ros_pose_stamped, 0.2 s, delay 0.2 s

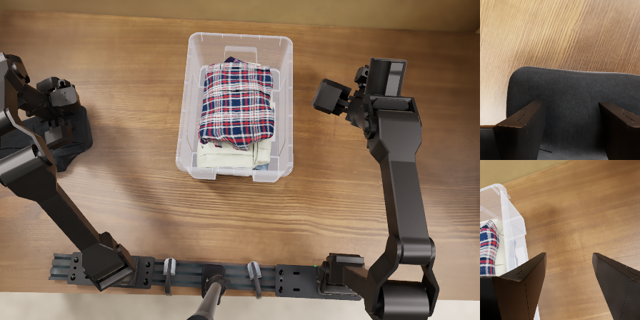R 368 -254 235, 61 -1 -79, -24 -95 -18, 43. L 374 438 47, 8 -24 -97, -93 -36 1, 38. Camera -13 -19 930, 32 0 -95, 5 -100 1
right_pose: {position: {x: 0.3678, y: -0.2536, z: 0.2350}, orientation: {x: -0.935, y: 0.145, z: -0.321, w: 0.044}}
right_gripper: {position: 0.0429}
left_pose: {position: {x: 0.3737, y: 0.4384, z: 0.0471}, orientation: {x: 0.819, y: -0.559, z: 0.101, w: 0.075}}
left_gripper: {position: 0.0379}

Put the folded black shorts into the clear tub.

right_pose: {position: {x: 0.3679, y: -0.2536, z: 0.2349}, orientation: {x: -0.935, y: 0.145, z: -0.321, w: 0.044}}
right_gripper: {position: 0.0425}
left_pose: {position: {x: 0.3729, y: 0.4380, z: 0.0401}, orientation: {x: 0.819, y: -0.559, z: 0.099, w: 0.078}}
